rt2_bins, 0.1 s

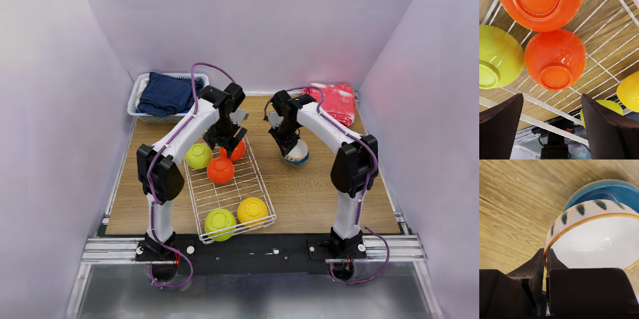R 344 -137 103, 6 11 -99, 55 -83 -6, 5. L 317 101 168, 10 -8 -99, -54 -84 1, 68. Camera -112 45 855, 49 -1 -87, -1 -100 0

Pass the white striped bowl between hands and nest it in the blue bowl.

0 128 128 126 125 129 127 255 128 128 127 129 128 127 51
